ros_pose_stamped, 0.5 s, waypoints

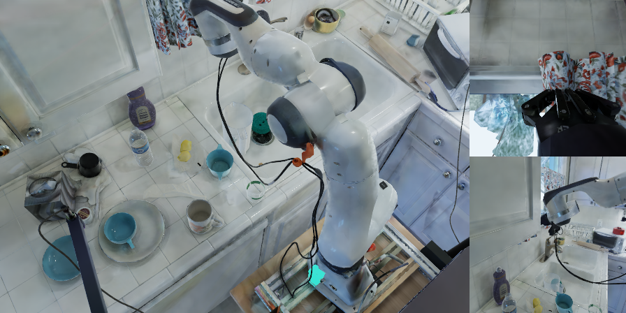R 819 -106 602, 89 -1 -46, 1 100 -1, 5. Camera -115 473 1461, 42 -33 -85, -61 -79 0
pose: {position: {x: 0.8186, y: -0.1056, z: 0.6022}, orientation: {x: 0.003, y: 0.855, z: -0.005, w: 0.518}}
gripper: {position: 0.0051}

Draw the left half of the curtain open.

pose: {position: {x: 0.8195, y: -0.1069, z: 0.6005}, orientation: {x: 0.006, y: 0.856, z: -0.005, w: 0.517}}
gripper: {position: 0.0454}
